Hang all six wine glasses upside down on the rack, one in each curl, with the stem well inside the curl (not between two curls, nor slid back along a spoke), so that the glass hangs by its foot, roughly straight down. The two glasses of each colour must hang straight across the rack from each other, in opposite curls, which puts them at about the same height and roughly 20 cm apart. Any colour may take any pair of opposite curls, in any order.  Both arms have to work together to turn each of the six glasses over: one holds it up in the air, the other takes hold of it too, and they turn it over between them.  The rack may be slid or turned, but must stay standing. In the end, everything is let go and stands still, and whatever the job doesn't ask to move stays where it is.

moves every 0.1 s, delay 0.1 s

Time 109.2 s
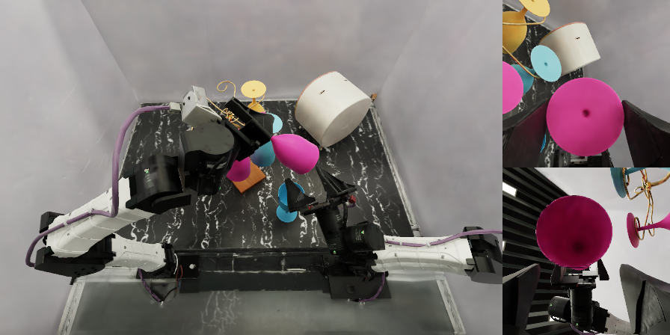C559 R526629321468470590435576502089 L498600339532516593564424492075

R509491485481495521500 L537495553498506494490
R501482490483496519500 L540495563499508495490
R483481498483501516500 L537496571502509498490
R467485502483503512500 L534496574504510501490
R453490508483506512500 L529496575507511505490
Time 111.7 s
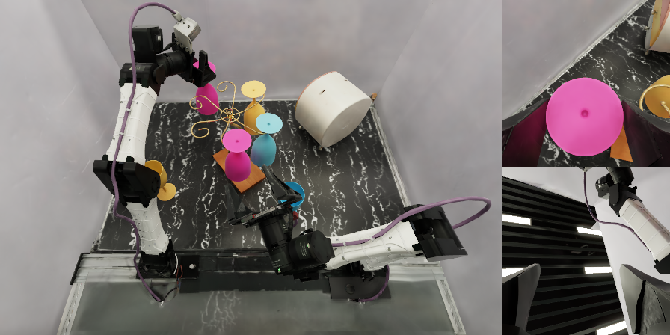C559 R492614312467481593417553481089 L460621414565533569571507430075

R497501499 L512490469499509498490
R497501499 L512492476499508497490
R497501499 L511493481499507497490
R497502499 L509493486500506497490
R497501499 L509495487499506497490
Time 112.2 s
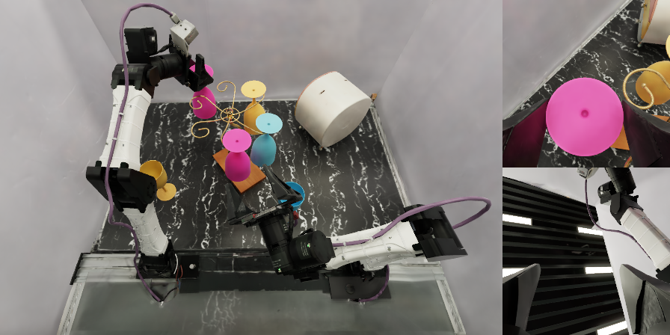C559 R492613312467481593417553481089 L459620409566534567569508428075

R497501499 L509494487499506497490
R497501499 L509491488500506497490
R497501499 L508491488500506497490
R497501499 L506492490500505498490
L504494492500503498490
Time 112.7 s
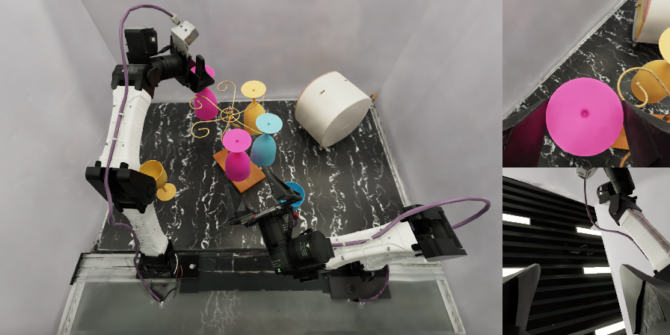C559 R492614312467481593418554482089 L461620407569533564566507425075

L502496496
L501498499
hold
L500501502
L500501502
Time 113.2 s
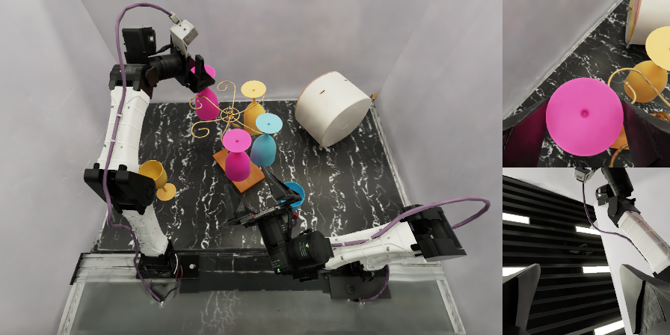C559 R491614312467481592418554481089 L462618405571532562564506424075

L499501502
L499501502
L499501502
L499501502
L499501502
L499501502
L499502502
L499502502
L499502502
L499502502
L500503499499498502490
L501505497498496503490
L507504491498496503490
L513502485498497503490
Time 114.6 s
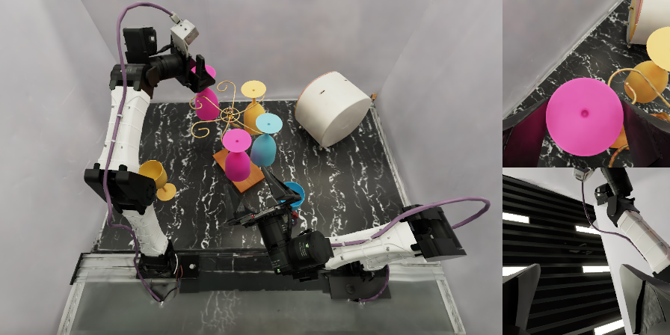C559 R491614312466481592418554481089 L462618405570533563565506425075

L515500479499499502490
L515497476
L513498477
L513499480501499501490
L514500484
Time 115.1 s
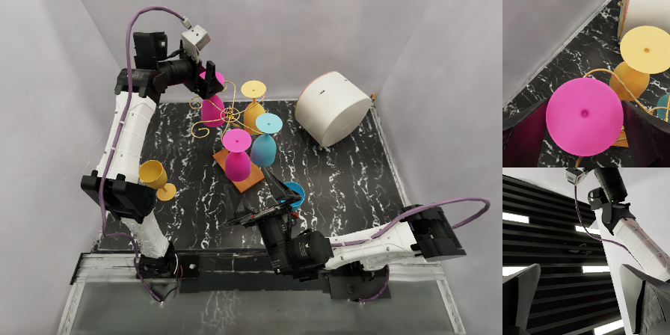C559 R491614312466481592418554481089 L469618398570536562565506424075

L515502487
L517503496501499501490
L519503505
L520505509500499502490
L520507511498499502490
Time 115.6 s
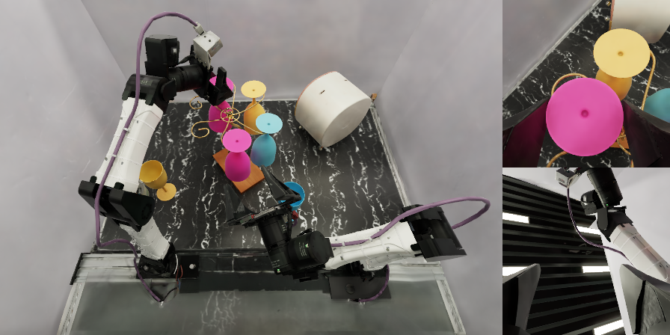C559 R491614312466481592418554481089 L476619393570537561564507423075

L517509517498499502490
L514512519497499502490
L508512521497498501490
L504510522497498500490
L499508521497498499490
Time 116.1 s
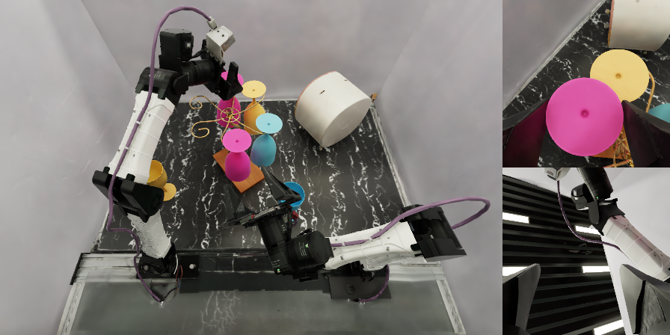C559 R491614312466481592418554481089 L483618397570537561563508423075

L496507520497499497490
L494507518498499497490
L494507517498500497490
L492504518499500496490
L492500518501501495490
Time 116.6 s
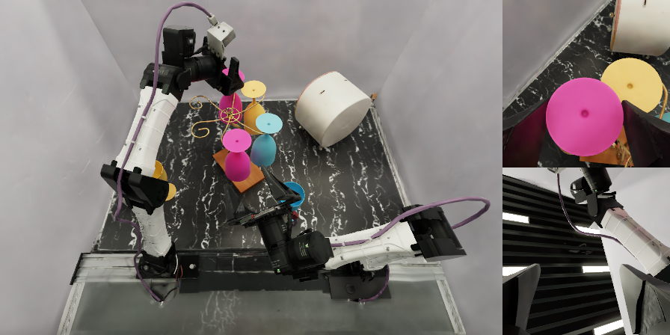C559 R491614312466481592418554481089 L483619402570536561564505424075

L491503514500501495490
L490504512499501495490
L489502508500501495490
L488501505500501495490
L488502501500501495490
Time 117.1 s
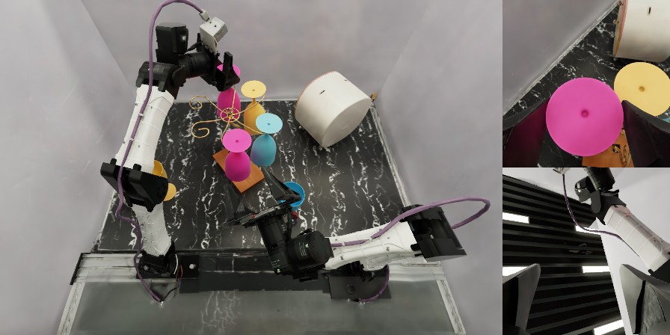C559 R491614312466481592418554481089 L480618406571533562565502424075

L486497496501500495490
L486492493502500495490
L486489491503500495490
L493488491504501497490
L499491492504501499490
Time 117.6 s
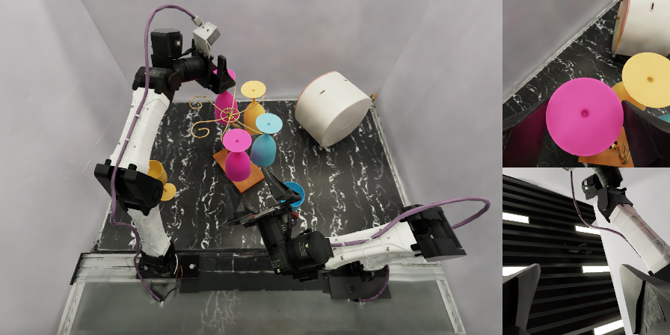C559 R491614312466481592418554481089 L476621405571532562567497425075

L501493495504502499490
L501496497503502500490
L499498498
L499497498
L499497498
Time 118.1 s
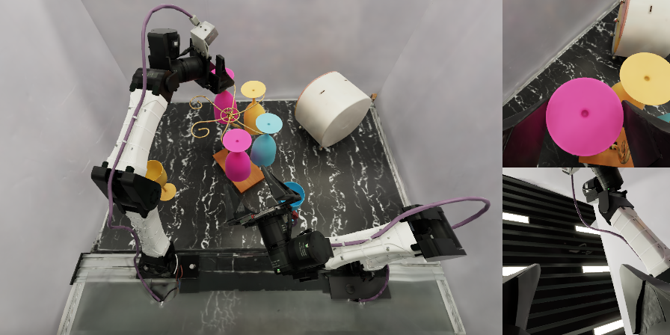C559 R491614312466481592418554481089 L476619404571531563567498425075

L499497498
L499497497
L500497497
L500497498
L501497499
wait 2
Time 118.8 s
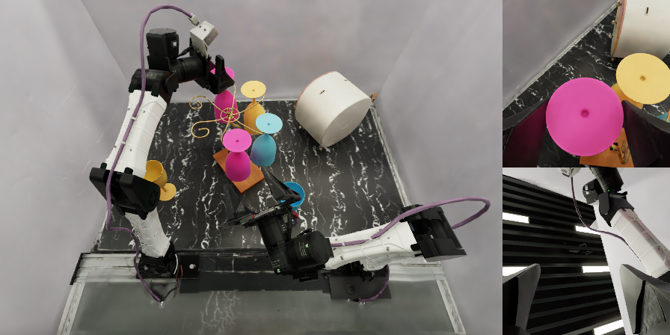C559 R491614312466481592418554481089 L476618403573530562565499424075

L500502500
hold
L500502500
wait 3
L500501500501500500490
L501500500
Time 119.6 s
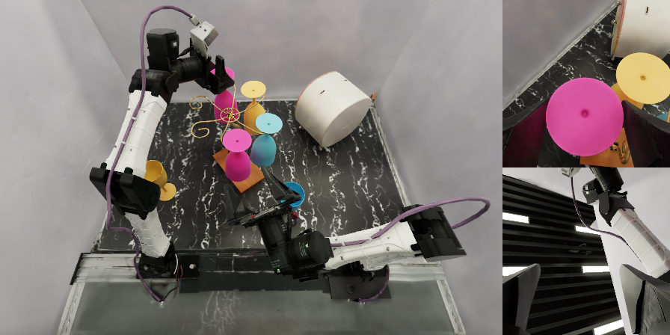C559 R491614312466481592418554481089 L476618403573530562565499424075

L501503501502500500490
L502504502
L501509502
L500512501
L499511501
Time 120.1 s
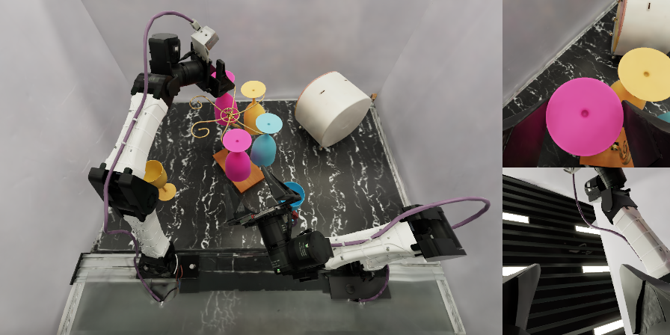C559 R491614312466481592418554481089 L476622403573530562565499424075

L499508500501500500490
L499502502
L500500503500499500490
L500500502500500500514
L500501502499500500514
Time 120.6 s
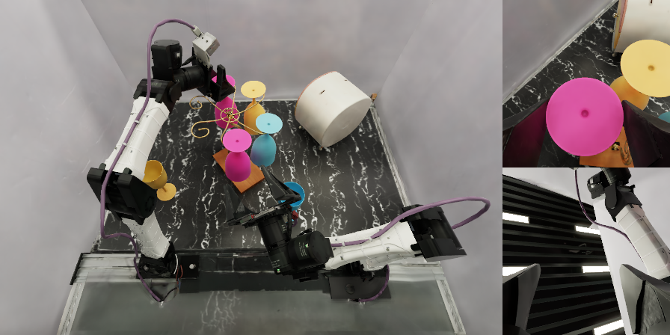C559 R491614312466481592418554481089 L476625403572530562565499424075

L499501502499499500513
L500501502
hold
L500501502
L500501502
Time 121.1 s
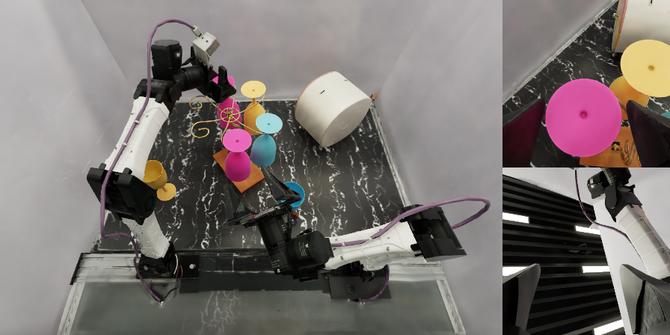C559 R491614312466481592418554481089 L476625403572530562565499424087

L500501502
L499501502
L500502501496500501500
L500502501493500501500
L497493502495499501500
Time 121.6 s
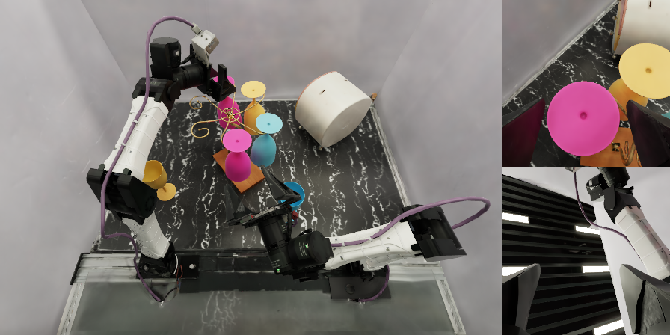C559 R491614312466481592418554481089 L476622403573529562565500424087

L494489503496499501500
L479488493499497500500
L466486485502495499500
L447500473498490498500
L436501461497487497500
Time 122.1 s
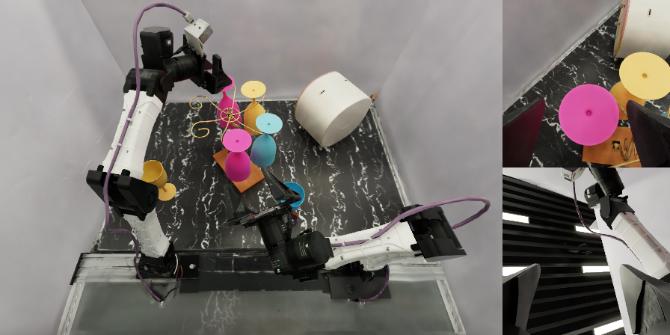C559 R491614312466481592418554481089 L473616403571529564567500425087

L433504453497482495500
L434509450497477494500
L437523450495471495500
L436533452494466497500
L440544454492464499500
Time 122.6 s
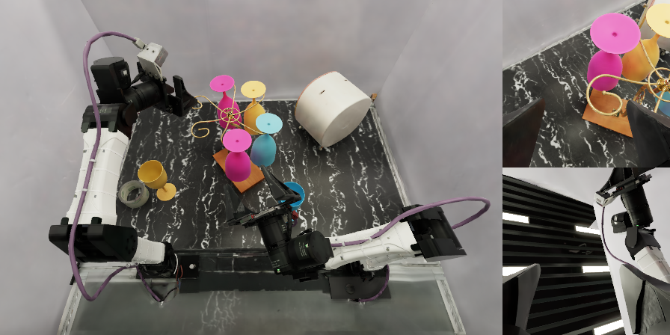C559 R491614312466481592418554481089 L445620383552531579585493447087

L443552453491465501500
L448560452488468502500
L452565449486470503500
L454567446484471503500
L457568443483471503500
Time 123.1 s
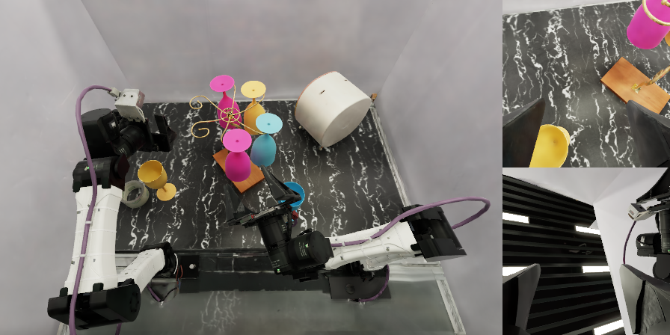C559 R491614312466481592418554481089 L427637362520540590598492482087

L459569446484470504500
L461570449485470504500
L467573462486475504500
L472573473488480503500
L481561484489486502500
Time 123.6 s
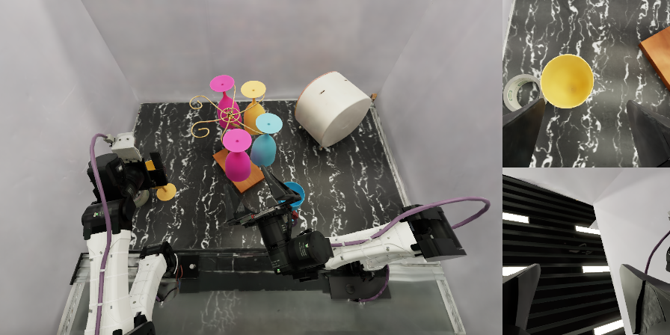C559 R491614312466481592418554481089 L416657342492550586599497511087

L488550490491491501500
L491527497496494501500
L494515500499496501500
L495509501499497500500
L495509501499497500500
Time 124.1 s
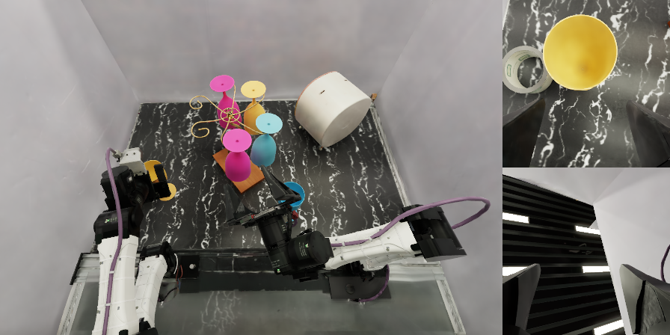C559 R491614312466481592418554481089 L413670339485557581598500519087

L496510501499497500500
L496509501499497500500
L496509500499497500500
L497506500
L498503500
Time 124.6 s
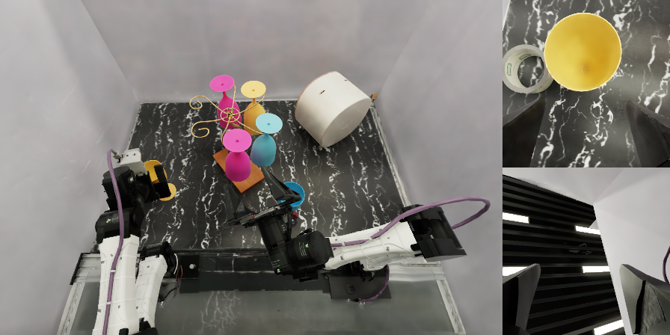C559 R491614312466481592418554481089 L412672339484558580598500520087

hold
hold
hold
hold
L499504508
L497507515
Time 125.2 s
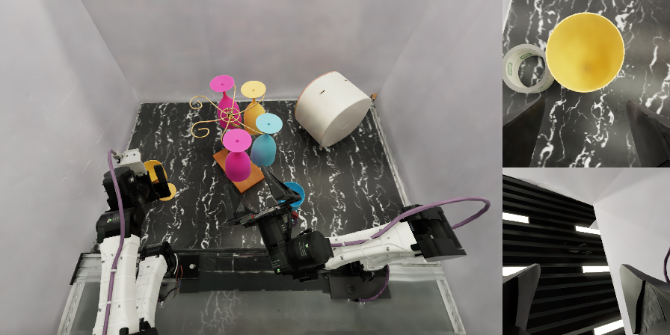C559 R491614312466481592418554481089 L412672339483558580598500521087

L496512525501501500500
L495516532
L495517533
L495514533503501501500
L496512530504501501500
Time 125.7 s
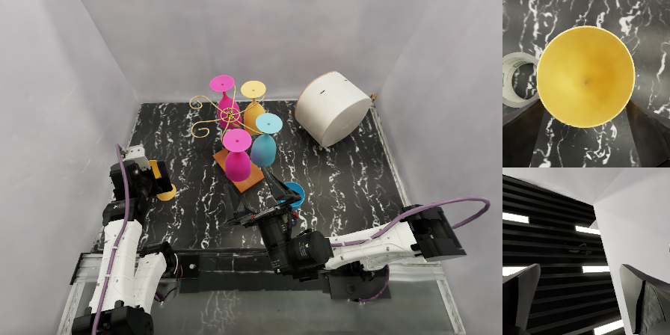C559 R491614312466481592418554481089 L410680347483560578598500522087

L496511528504501501500
L498510521502501500500
L499511515500501500500
L500499509502501500500
L500491506504501501500
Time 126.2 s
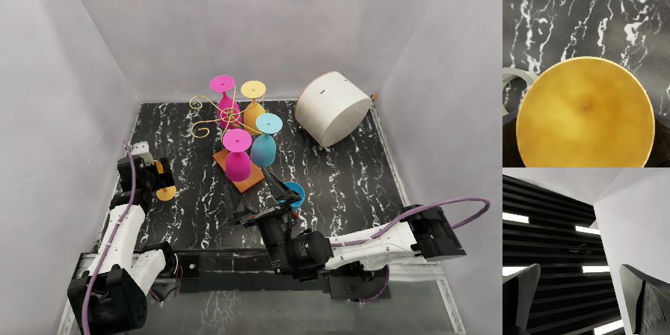C559 R491614312466481592418554481089 L408687354483562577598500522087

L501491503504501501485
L501492502503501501485
L501493502503501500489
L501495501502501500495
L501495501502501500495
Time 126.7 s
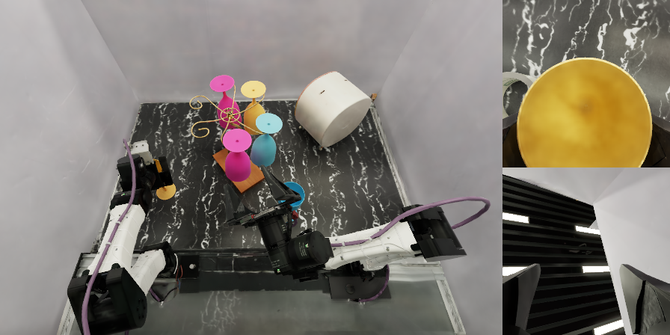C559 R491614312466481592418554481089 L408686355482560578598500522079

L501495501502501500495
L501495501502501500505
L501496501
L501495498498501500500
L502493494496501499500
L505479493495501497500
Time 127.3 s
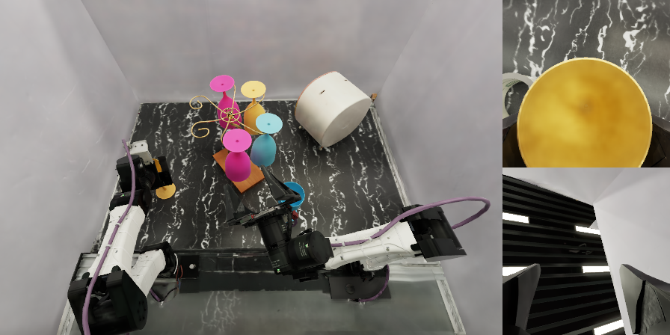C559 R491614312466481592418554481089 L408685355482560578598500522079

L506462494496501496500
L509439495500501491500
L513429493503501487500
L515425487504501483500
L518425484505501481500
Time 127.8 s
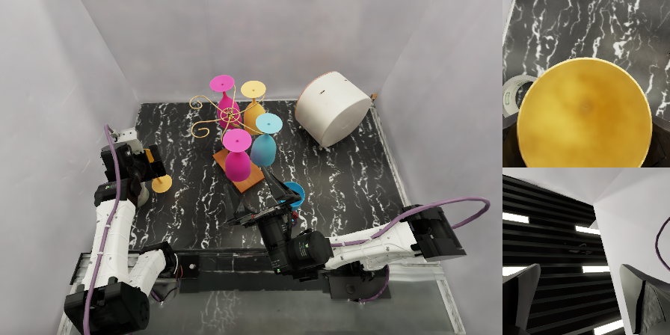C559 R491614312466481592418554481089 L408667354485559580597494523079

L520425482505500479500
L522425482506500479500
L524425481506500478500
L525428482506500478500
L528430481506499476500
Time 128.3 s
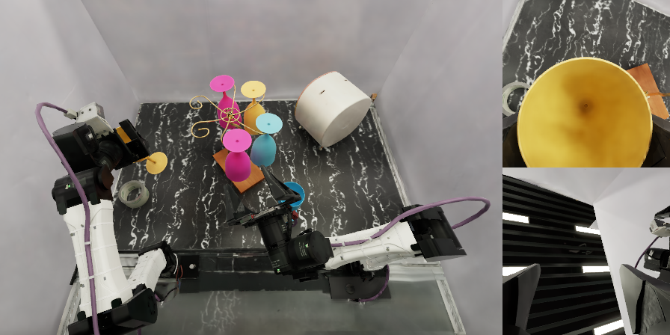C559 R491614312466481592418554481089 L411633350491547588593473524079

L531431480506499475500
L537436481505500472500
L541440481504500469500
L550452482500503468500
L558462483497507467500
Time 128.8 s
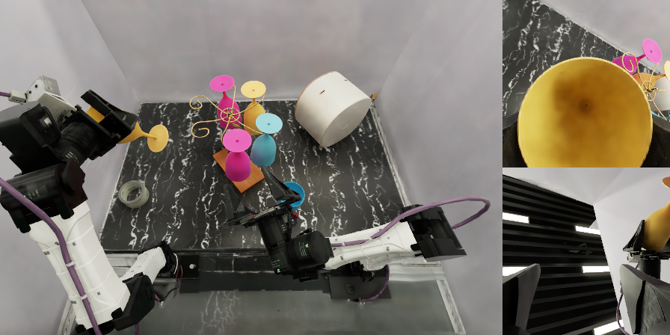C559 R491614312466481592418554481089 L421602343499534594582447520079

R495500502500501494500 L567477484491512470500
R489501503501502489500 L568488484486513473500
R479497509502505482500 L564496485485513480500
R472492514503507478500 L557499486485512485500
R469490519503509475500 L540502489489508491500
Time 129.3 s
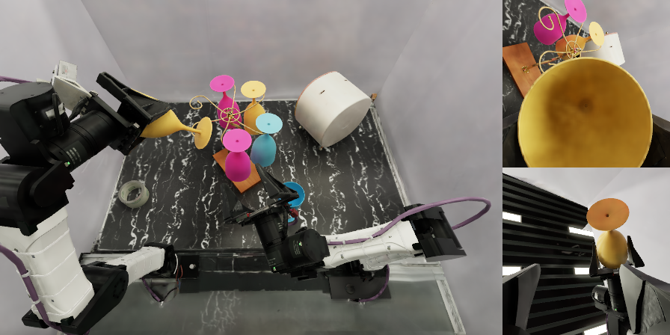C559 R488613314467483593422560484089 L449591336534534588565424505079

R469493521503510473500 L528500491493506495500
R480497518502508479500 L513501495496502498500
R490498514501507485500 L505500498
R496502508500504490500 L500498498
R498502504500503494500 L500498499
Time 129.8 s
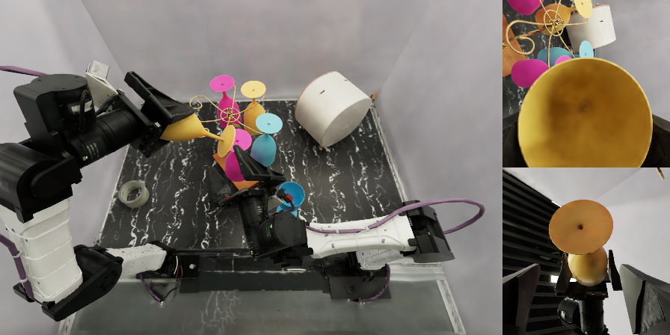C559 R481608320473486595434575492089 L459592334543539581561421506079

R499502502500502496500
R500502501500502497500
R500501501500502497500
L501502500
L500502500
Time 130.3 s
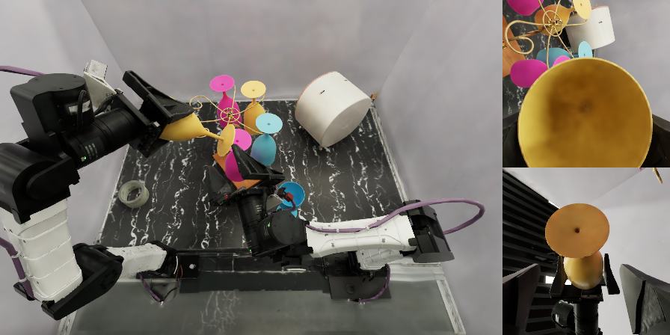C559 R480608321473487595436577493089 L459591334542539582561421506079

hold
hold
hold
hold
hold
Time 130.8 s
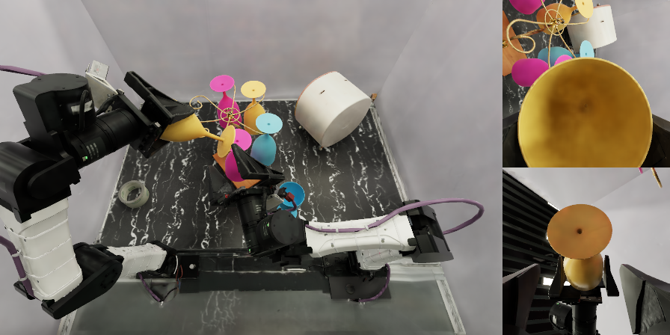C559 R480608321474487596438578494089 L459591334542540581561421507079

hold
L498501498501498501500
L495502496502497502500
L498503494502498502500
L501504493501499502500
R497500501500498501500 L503503499
R495500503501496502500 L504503506
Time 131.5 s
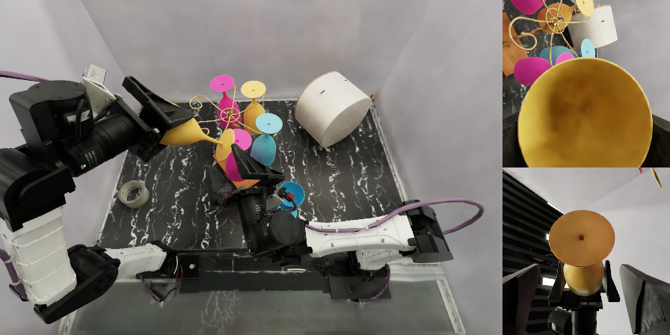C559 R480608321474487596438578494089 L459591331542539582563422505079

R494500509501496502500 L502504509
R494499513502496502500 L502503507
R494499515502495502500 L501502505
R494499515502495502500 L501502505
R494499514502495502500 L502502504
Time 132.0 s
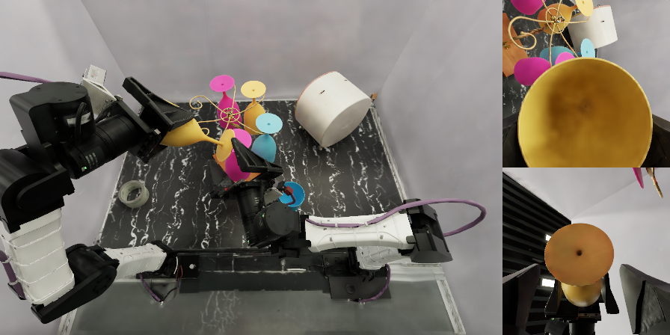C559 R480609326475487596438578494089 L459591331541539583563422505079

R494499513502495503500 L502502505
R495498513502495503500 L502502504
R495499513501495502500 L502501503
R497499511501495502500 L501500502
R498498508501496502500
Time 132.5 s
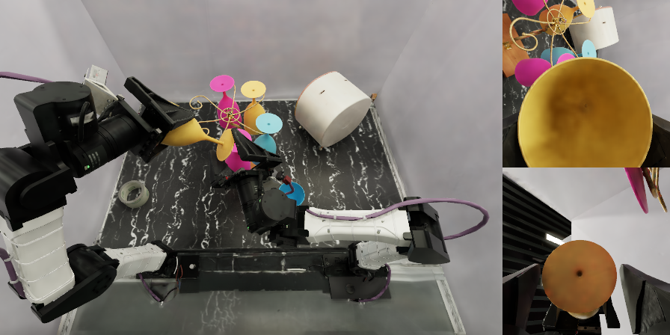C559 R480610333474486596438578495089 L459592331540539583563423506079

R499497504501497502500
R501497502501499502500
R501497500500499502468
R500497499500499502468
R500497499500499502477
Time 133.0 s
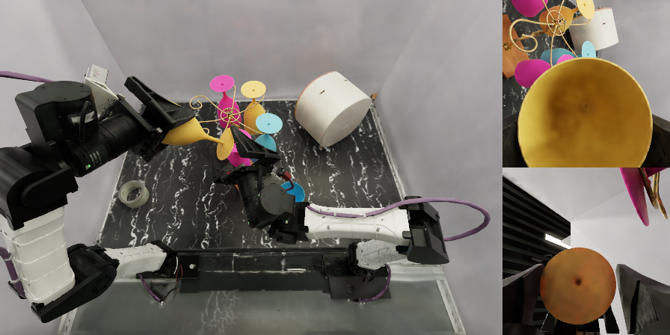C559 R480610335474485595438578495077 L459592332540539583563423506079

R500498499500498502483 L502499499
R500498499500498502483 L502499499
R500498499500499501483 L501499499
R500498499 L502499500
R500498499 L502499500
R500498498501497496490 L504493500502501494500
R501499497502495490490 L506487500504500487500
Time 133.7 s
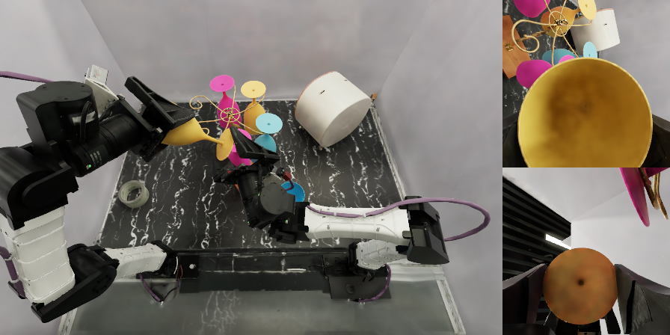C559 R480610335474486595438578495074 L459592332539539583564423507079

R506496497503493482490 L507486501506498480500
R507494495503490475490 L509485501506496474500
R510492494504489471490 L509485499507496470500
R512491495504489469490 L508484501508494468500
R513491496505489469490 L507484503509493467500
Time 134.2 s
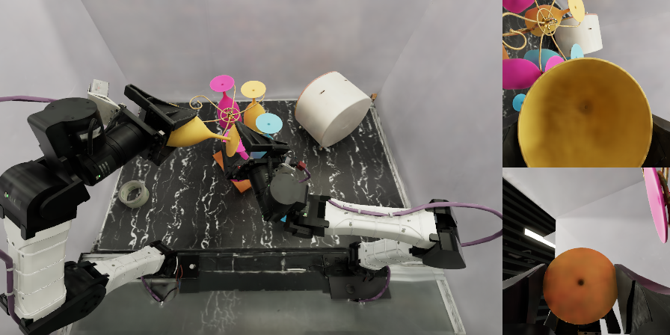C559 R485607337468490594455589494074 L461594333542530586547412508079

R512491496505489469490 L506484503510492467500
R512490496505490470490 L504482503510491467500
R513490496505490471490 L502479503512490467500
R513490496506491471490 L501479504512490467500
R513490496506491471490 L500479503512489467500
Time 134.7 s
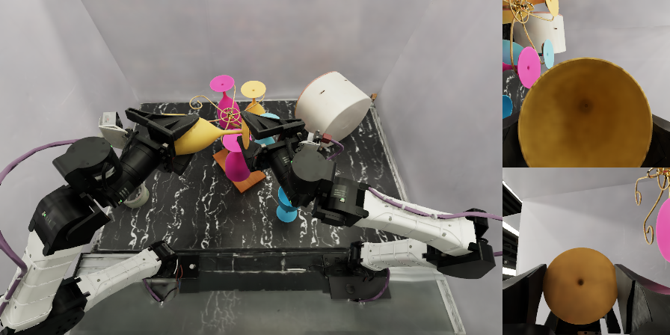C559 R492601338459498591488599497074 L466597331545511589514401505079

R508493497506490471490 L499478502513489467500
R504497498505490470490 L498477502512489466500
R504498499505491470490 L496478502512489466500
R503498499505491470490 L494478502512489465500
R502499499505491470490 L496481502512489466500
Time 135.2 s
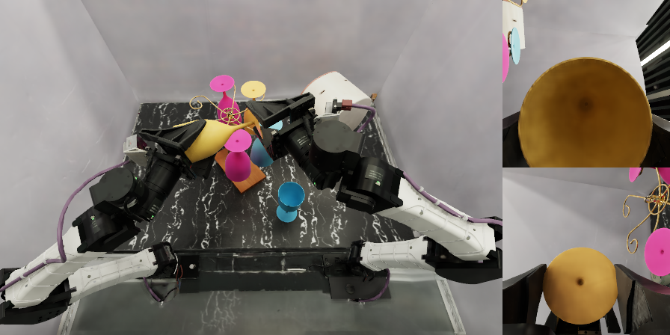C559 R498594339453506588521598505074 L473599330541490591481402497079

R503500499505492470490 L498483502512489467500
R503500499506493471490 L497484502511489467500
R504500499506493472490 L496485502511489467500
R502499500505494475490 L498490502510490471500
R500498500505494477490 L499494502509491474500
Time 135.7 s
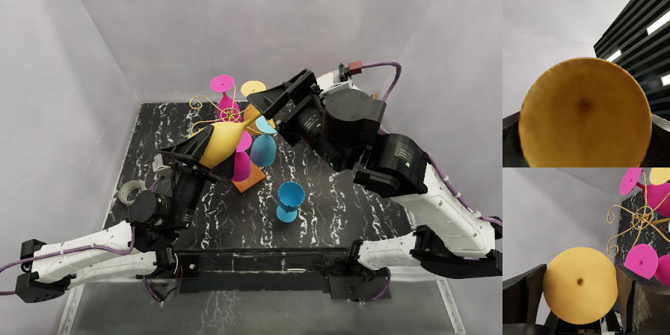C559 R501588339450513586550585516074 L480602331529470591451414486079

R497496500504496485490 L502499502506493483500
R495494500503497492490 L507505503504495492500
R495496501 L502501502502496498500
R495496502500500501490 L499498502501497501500
R495497501500500503490 L498498502501497503500
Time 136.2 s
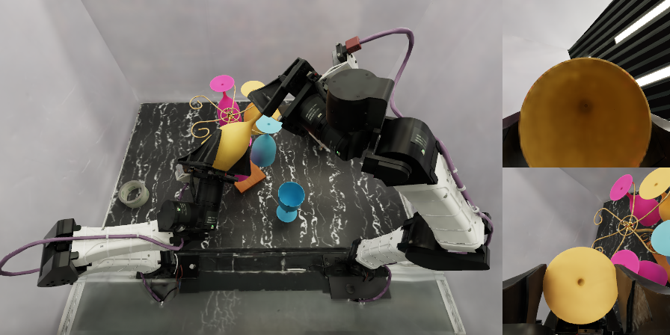C559 R502585340450518585564574522074 L484603332518461590437425480079

R495498501499500503490 L499498502500498503500
R496498501499501504490 L499498502500498503500
R496498501499501503490 L500499502500498503500
R495498501499501503490 L500498502500498503500
R496498502499501503490 L500498502500498503500
R497498502499501503490 L500498502500498503500
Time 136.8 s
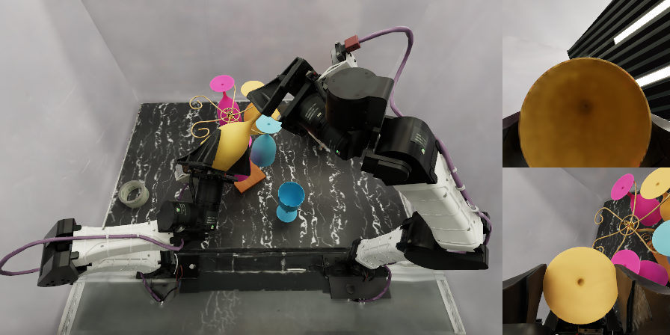C559 R502585340450518585564574522074 L484603332517461590437425480079

R498498502500501504490 L501498501501499503500
R498498502500501504490 L502498500501499503500
R498498501500501503490 L502498500501499503500
R498498501499501503490 L503498500501500503500
R499498500 L504499499501501503500
